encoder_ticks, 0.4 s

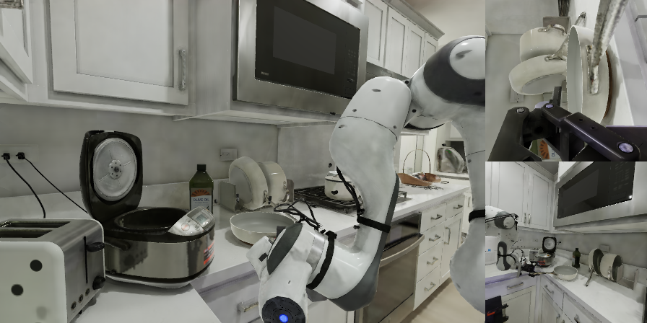R joints -27 17 67 -150 -99 84 63, 475 65 69, 70 -71 -12, -9 7 -99, 87. Camera -9 569 385, 80 -59 -8, -59 -81 2
1742,2236,2806,338,917,3003,2762,87

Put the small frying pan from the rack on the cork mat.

1739,2222,2813,330,931,3008,2762,87
